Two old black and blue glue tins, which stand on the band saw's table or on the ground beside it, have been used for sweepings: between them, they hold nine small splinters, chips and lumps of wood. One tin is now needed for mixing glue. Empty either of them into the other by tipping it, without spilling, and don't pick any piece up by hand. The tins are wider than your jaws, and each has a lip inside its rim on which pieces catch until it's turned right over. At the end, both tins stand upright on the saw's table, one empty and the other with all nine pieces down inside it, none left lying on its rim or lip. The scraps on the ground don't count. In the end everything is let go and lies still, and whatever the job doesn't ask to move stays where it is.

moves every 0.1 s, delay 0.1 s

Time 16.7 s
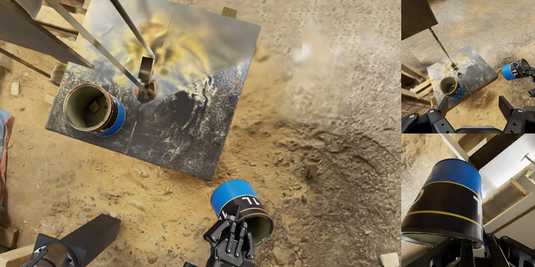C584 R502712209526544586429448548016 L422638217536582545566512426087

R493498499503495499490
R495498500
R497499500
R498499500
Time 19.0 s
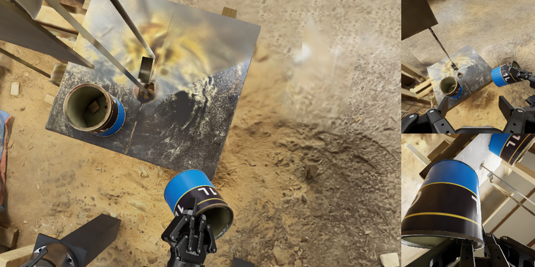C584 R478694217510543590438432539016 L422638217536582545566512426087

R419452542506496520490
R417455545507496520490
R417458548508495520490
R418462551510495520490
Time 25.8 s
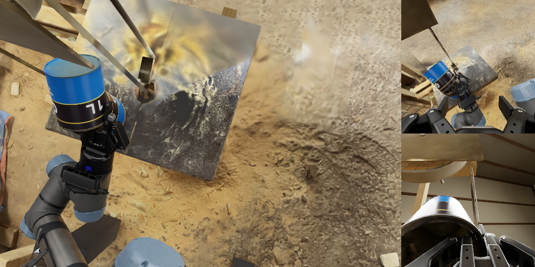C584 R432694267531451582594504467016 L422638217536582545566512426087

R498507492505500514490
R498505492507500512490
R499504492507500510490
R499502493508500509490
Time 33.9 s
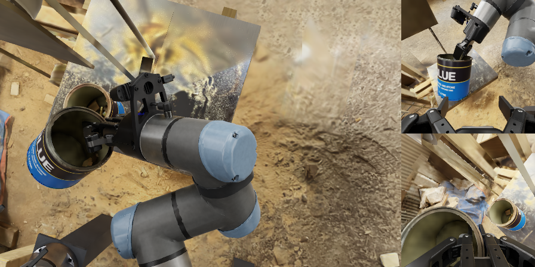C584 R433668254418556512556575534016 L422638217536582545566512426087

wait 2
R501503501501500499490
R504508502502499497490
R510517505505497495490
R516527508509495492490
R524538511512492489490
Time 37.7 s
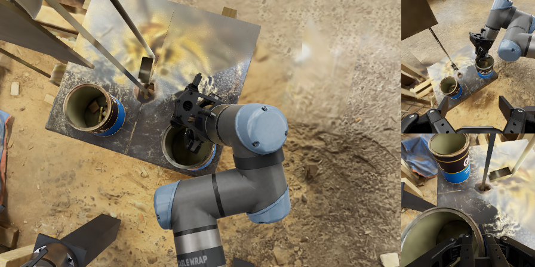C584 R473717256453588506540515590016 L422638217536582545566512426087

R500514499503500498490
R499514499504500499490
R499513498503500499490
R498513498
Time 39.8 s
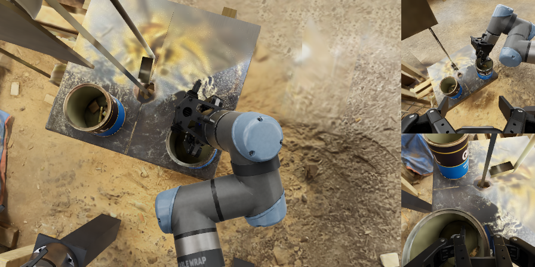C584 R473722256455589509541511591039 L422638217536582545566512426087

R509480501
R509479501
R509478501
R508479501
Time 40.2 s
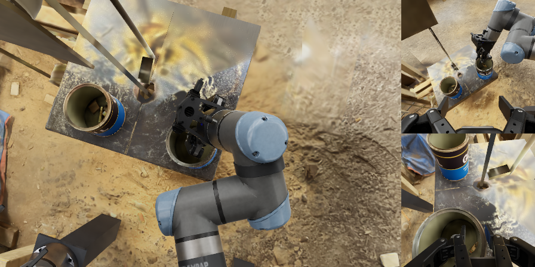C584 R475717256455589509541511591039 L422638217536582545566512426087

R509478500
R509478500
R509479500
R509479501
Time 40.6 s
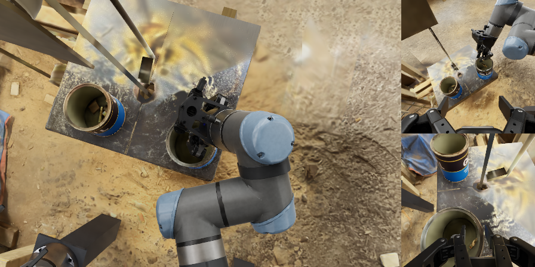C584 R477713255455589509541511591039 L422638217536582545566512426087

R509478501
R508479501
R507484501
R505489501
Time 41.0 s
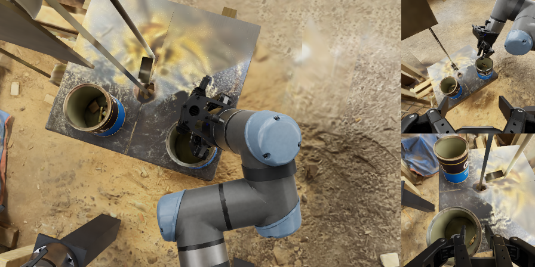C584 R478708255455589509541511591039 L422638217536582545566512426087

R504493501
R503496501
R502498501
R502498500
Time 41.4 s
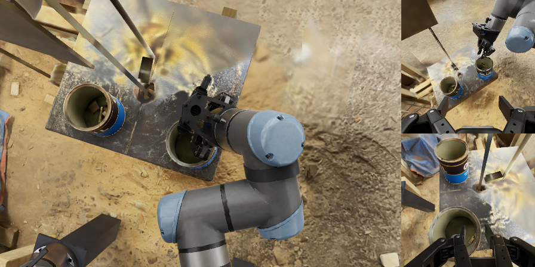C584 R479706255455589509541511591039 L422638217536582545566512426087

hold
hold
hold
hold
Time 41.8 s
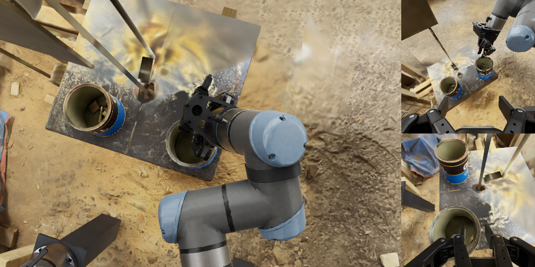C584 R479705256455589509541511591039 L422638217536582545566512426087

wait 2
R499501500500499500500
R497501501502497500500
R495502502504494499500
R491502503506490499500
R486503504508486499500
R482504505511482499500
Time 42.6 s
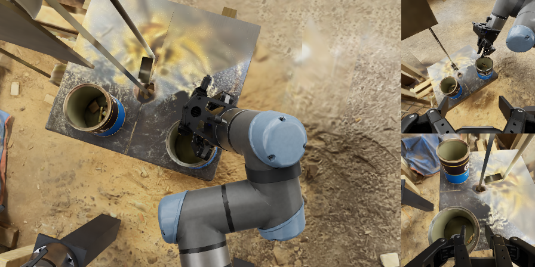C584 R479705256455589510537508592039 L422638217536582545566512426087

R478505506514478498500
R474505507516474498500
R471505507519471497500
R468505508521468497500
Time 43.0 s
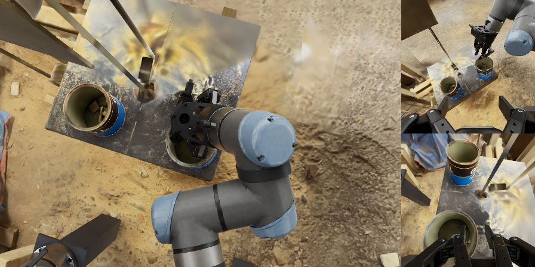C584 R474705258454588512521497598039 L422638217536582545566512426087

R465505508523465496500
R462505508525462496500
R459505507526460495500
R457505507528458495500
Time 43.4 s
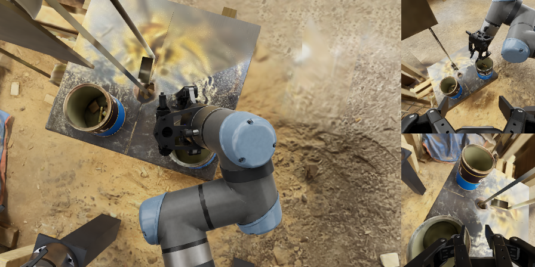C584 R467706260453587516493479597039 L422638217536582545566512426087

R455505506529456494500
R453505505531455494500
R451504504532454494500
R450504502533453493500
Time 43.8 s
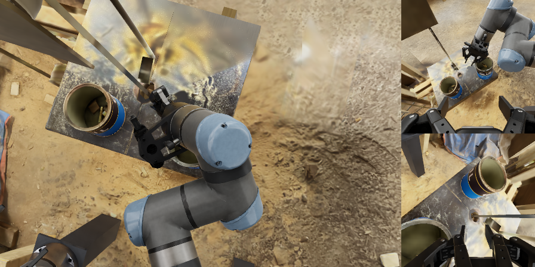C584 R456706262451585519458458581039 L422638217536582545566512426087

R449503501534453493500
R449503500534453493500
R449502499535454492500
R449502497535454492500
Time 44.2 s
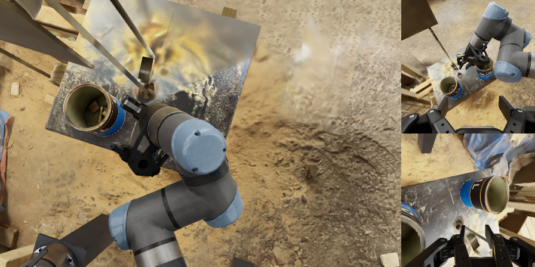C584 R445706263448582523430444544039 L422638217536582545566512426087

R450502496535455492500
R450501495535456492500
R451501494534458492500
R453501493534460492500
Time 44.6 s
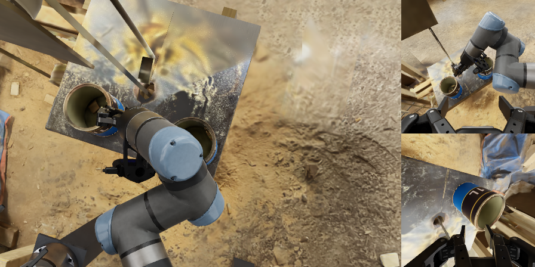C584 R433706263445579527418443498039 L422638217536582545566512426087

R455500491533462492500
R457500491532464492500
R459500490530466492500
R462500490529468493500
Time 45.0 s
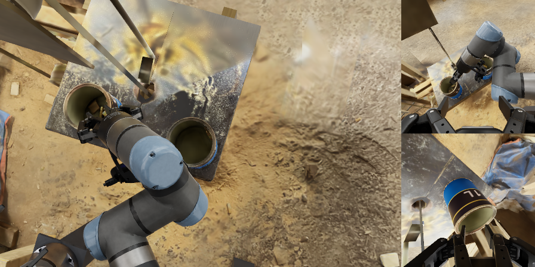C584 R422705262441575530421455458039 L422638217536582545566512426087

R464500490527471493500
R468500490524473494500
R471501491522476495500
R475501492519480495500
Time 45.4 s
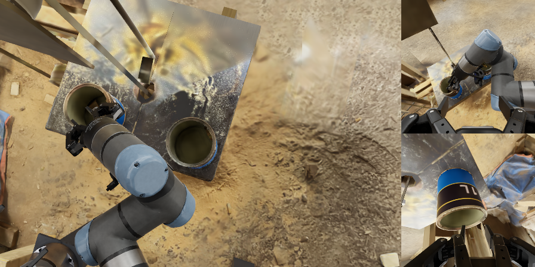C584 R414705260438572531433473431039 L422638217536582545566512426087

R479501493516483496500
R483501494513487497500
R487502495509491498500
R491502497505494498500
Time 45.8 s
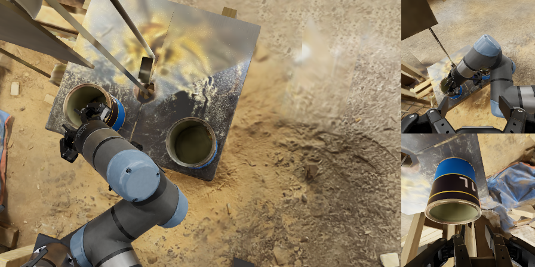C584 R409704258436570532444486419039 L422638217536582545566512426087

R494503498503497499500
R496503498
R497503499
R498503499
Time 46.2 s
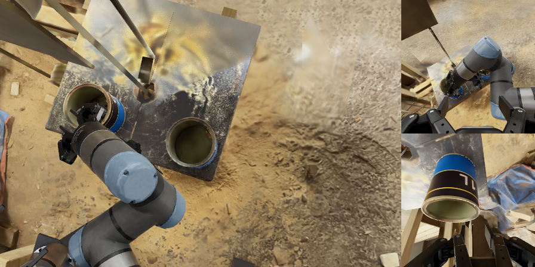C584 R407704258435569532446489416039 L422638217536582545566512426087

R498503499
R499502499
hold
hold
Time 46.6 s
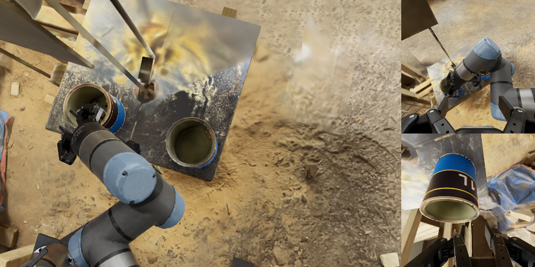C584 R407705258435569532447489416039 L422638217536582545566512426087

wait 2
R498505501
R496510502
R494515503
R493518503
R492520503
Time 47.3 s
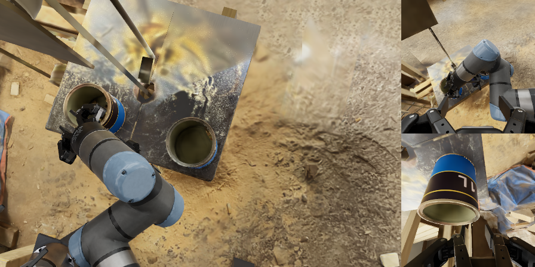C584 R406707258435569532447489416039 L422638217536582545566512426087

R492521503
R491522503
R491522503
R491522503
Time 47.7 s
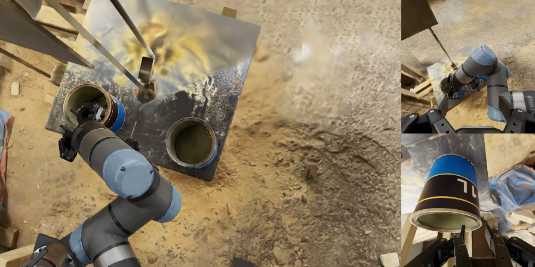C584 R404712259435569532447489416039 L422638217536582545566512426087

R491522502
R494516502
R494516502
R494515502
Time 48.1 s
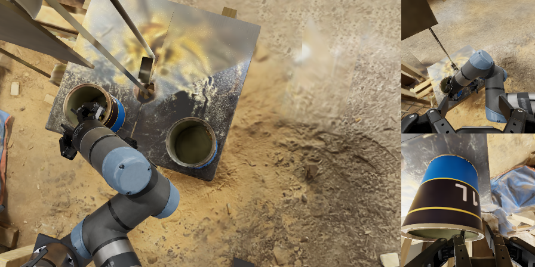C584 R402717259435569532447489416039 L422638217536582545566512426087

R495513501
R496510501500500500461
R497506500500500500461
R499503500500500500461
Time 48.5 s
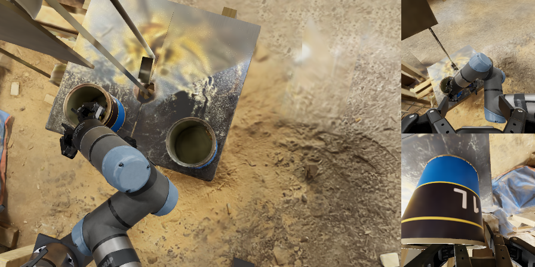C584 R401720260435569532447489416039 L422638217536582545566512426087

hold
R500501500500499500476
R500501500500499500480
R500501500500499500480
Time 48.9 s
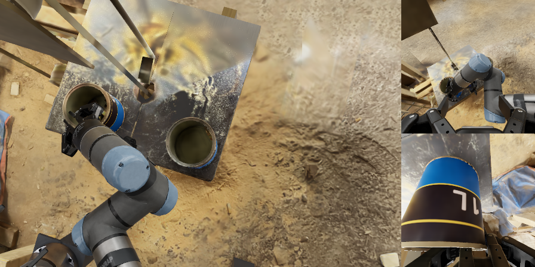C584 R401720260435569532447489416020 L422638217536582545566512426087

R500501500500500500480
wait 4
R500496501
R501491501
R502487500
R503482500
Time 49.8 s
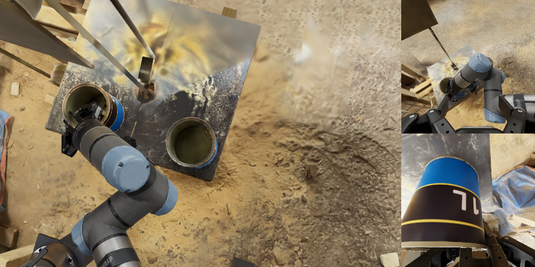C584 R401720260435569532447489416020 L422638217536582545566512426087

R505478499
R506475498
R508476496
R510477495501500501482
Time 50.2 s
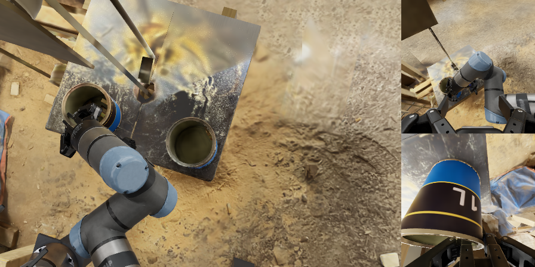C584 R402717259436570532447489416017 L422638217536582545566512426087

R509481496501500501483
R507486497501500501483
R505490499
R504492500
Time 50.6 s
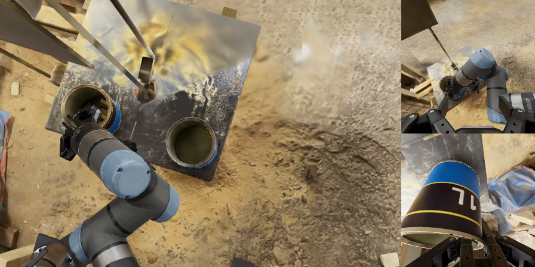C584 R403714258436570532447489416017 L422638217536582545566512426087

R503493501
R502494501
R502495501
R501496501
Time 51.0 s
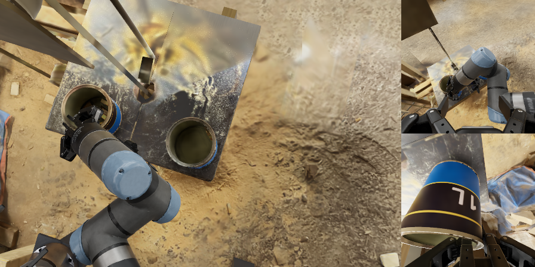C584 R404713257436569532447489416017 L422638217536582545566512426087

R501497501
hold
hold
hold
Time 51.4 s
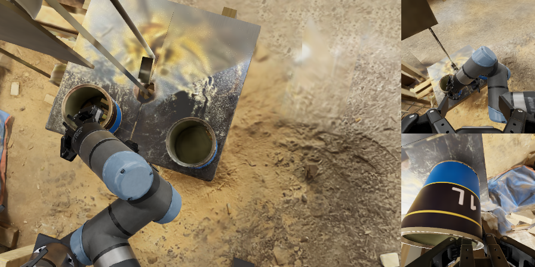C584 R404712258435569532447489416017 L422638217536582545566512426087

hold
R500499500
R504497501499504501490
R509493503498508503490
R516488505497514506490
R525483506495519509490
R532478508494525513490
R540472508493529516490
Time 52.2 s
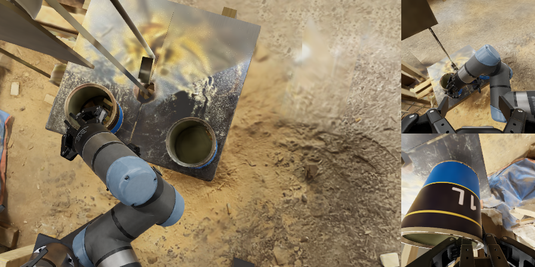C584 R407709259436567537439485422017 L422638217536582545566512426087

R546467508493533520490
R552463507492536524490
R558460505491538528490
R562457503491539531490
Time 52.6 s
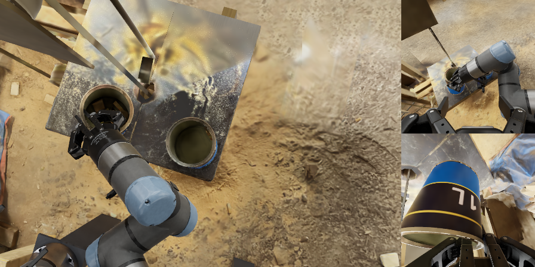C584 R417701261437559551425471441017 L422638217536582545566512426087

R566456500491539534490
R569455497491539537490
R570455494492537539490
R570456491492535540490
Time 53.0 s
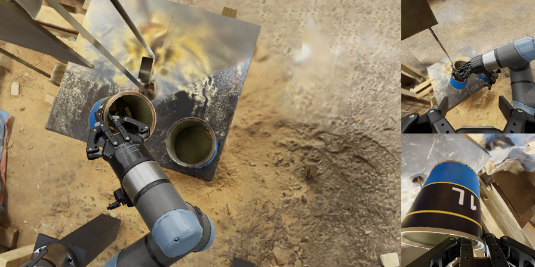C584 R433690261442546567421446469017 L422638217536582545566512426087

R569459488493532540490
R567462486494529539490
R563466484495525537490
R557470484496522534490
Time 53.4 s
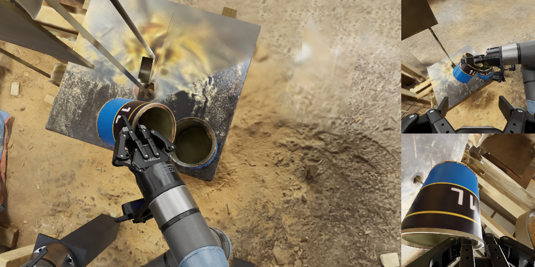C584 R449679258450532580438422492016 L422638217536582545566512426087

R549475485497518530490
R540480487498514525490
R530486490499510519490
R520492493499506512490
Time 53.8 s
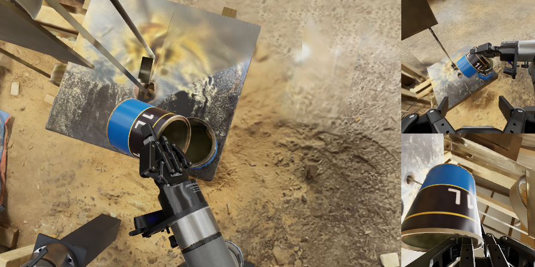C584 R461672254456521588460408502016 L422638217536582545566512426087

R512497496499504507490
R506499498499502503490
R503501499
R502501499
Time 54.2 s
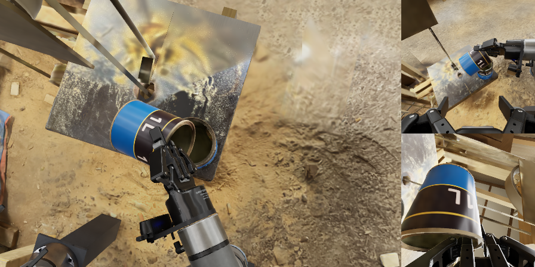C584 R464670253458518589467406503016 L422638217536582545566512426087

R501502500
R501503500
R500502500
hold
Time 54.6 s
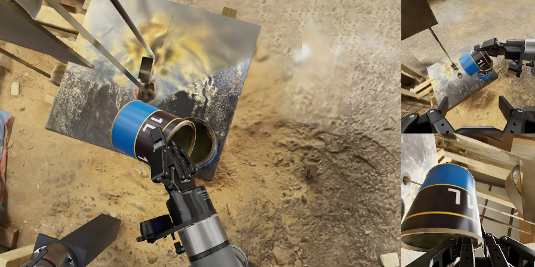C584 R465671252459518589468405504016 L422638217536582545566512426087

hold
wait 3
R504498499504501506490
R508496498508503512490
R512498500511506518490
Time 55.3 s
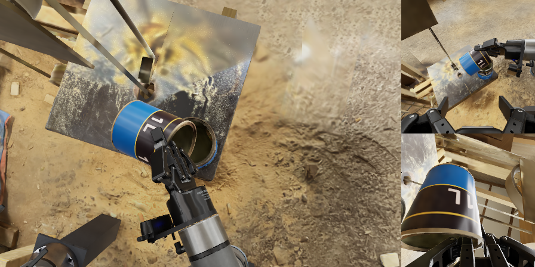C584 R465671252459517590469405503016 L422638217536582545566512426087

R515501502513509522490
R515504503514511524490
R513507504515512525490
R512510504515513525490
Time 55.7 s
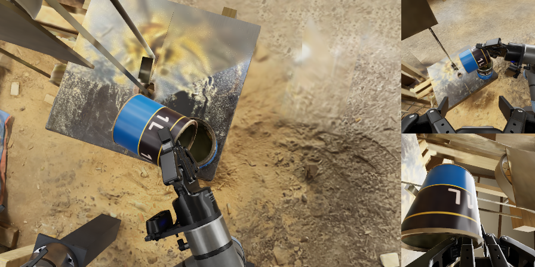C584 R468670253464501593484401494016 L422638217536582545566512426087

R511513504515513525490
R511515503515513525490
R510517501516513525490
R511517498516512523490
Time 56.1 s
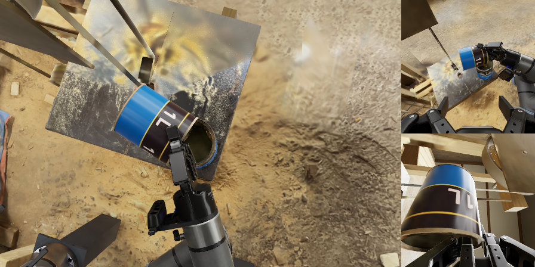C584 R471673254476482595503402482016 L422638217536582545566512426087

R512518494516512521490
R509515494512509516490
R510514491511507514490
R510513489510506513490
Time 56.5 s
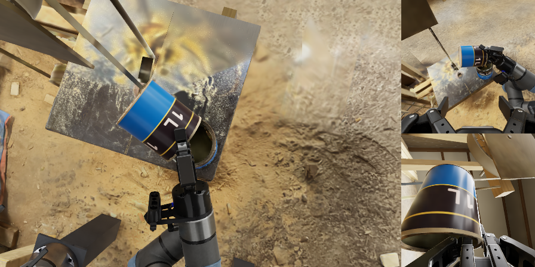C584 R474677253490466594517407468016 L422638217536582545566512426087

R508510491508504510490
R509510489510503511490
R511510488511502512490
R509508490510501510490
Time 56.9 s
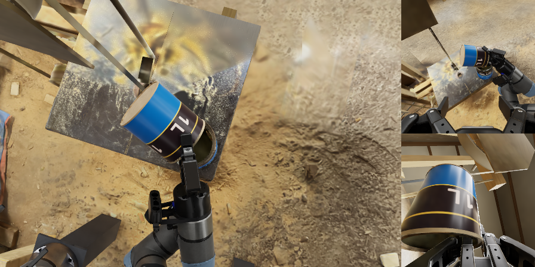C584 R477679251497458591524411460016 L422638217536582545566512426087

R511507489512499512490
R512507488513498514490
R510505490511498512490
R513503489511498516490
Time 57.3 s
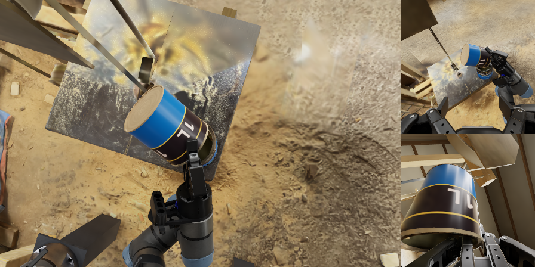C584 R479681248501449586532419452016 L422638217536582545566512426087

R516501489511498519490
R514500492509498516490
R515501492509498519490
R515501492509498522490
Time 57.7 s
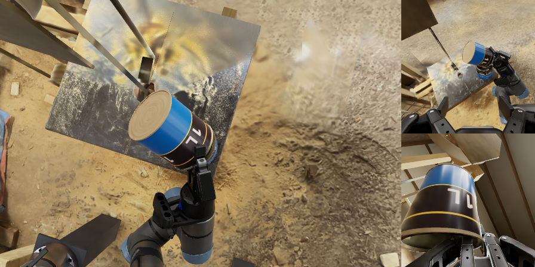C584 R483681245508442581543428445016 L422638217536582545566512426087

R516504492509499526490
R516506492509500528490
R515509493507500530490
R513511494506501531490
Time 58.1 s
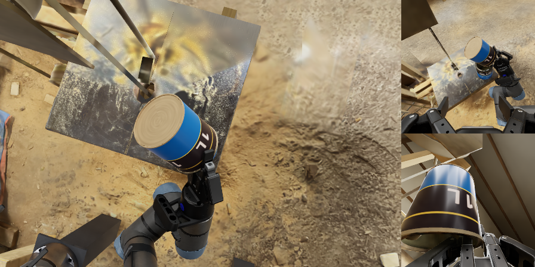C584 R487682243519438576556443440016 L422638217536582545566512426087

R510514494506502531490
R508516495506503531490
R506517494508504531490
R505518494509505530490
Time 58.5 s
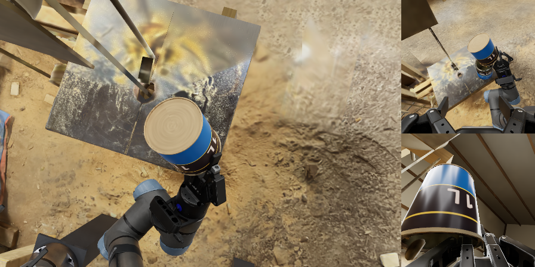C584 R490685241536441572567463436016 L422638217536582545566512426087

R502518493512505528490
R500518493513505526490
R498515494512505520490
R497513493514506519490
